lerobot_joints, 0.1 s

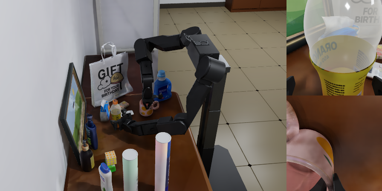R joints -68 26 116 -105 30 63 1, 299 -127 85, 0 0 -100, -1 100 0, 8. L joints 23 -3 -25 50 -1 -32 15, 510 -29 82, 60 -78 -15, -79 -61 -2, 97. Camera 487 1509 1312, -8 -82 -56, -100 10 0
{"right_j1.pos": -68.3, "right_j2.pos": 26.5, "right_j3.pos": 116.1, "right_j4.pos": -104.5, "right_j5.pos": 29.9, "right_j6.pos": 62.7, "right_j7.pos": 0.7, "right_grip.pos": 8, "left_j1.pos": 23.2, "left_j2.pos": -3.2, "left_j3.pos": -25.3, "left_j4.pos": 50.3, "left_j5.pos": -1.2, "left_j6.pos": -32.1, "left_j7.pos": 15.3, "left_grip.pos": 97}

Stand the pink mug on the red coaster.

{"right_j1.pos": -67.6, "right_j2.pos": 26.8, "right_j3.pos": 115.4, "right_j4.pos": -103.7, "right_j5.pos": 31.6, "right_j6.pos": 63.2, "right_j7.pos": -0.2, "right_grip.pos": 36, "left_j1.pos": 25.6, "left_j2.pos": 0.0, "left_j3.pos": -26.1, "left_j4.pos": 45.4, "left_j5.pos": -1.9, "left_j6.pos": -30.8, "left_j7.pos": 16.5, "left_grip.pos": 98}
